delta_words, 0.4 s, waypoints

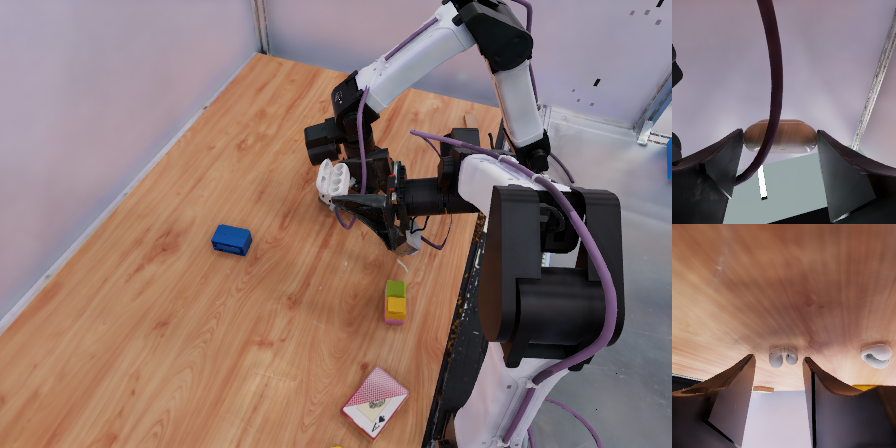R 98 685 661, 19 96 19, -74 1 67, 47. L 15 486 447, -96 25 12, -13 -4 -99, 68. Camera 700, 0 79 61, 100 0 0

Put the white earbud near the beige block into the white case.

R left 7 down 2 near 1 ccw 1 tipleft 2 open 1 L left 1 down 1 tipaway 0 close 17
